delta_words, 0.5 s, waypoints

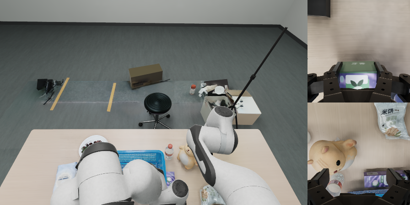R 281 807 401, 0 100 -1, -5 -1 -100, 85. L 128 1065 199, 0 100 0, -100 0 0, 47. Camera 1110, 2 73 68, 100 -2 0

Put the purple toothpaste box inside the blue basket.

R right 0 close 1 L right 24 up 59 away 26 tipaway 0 close 17
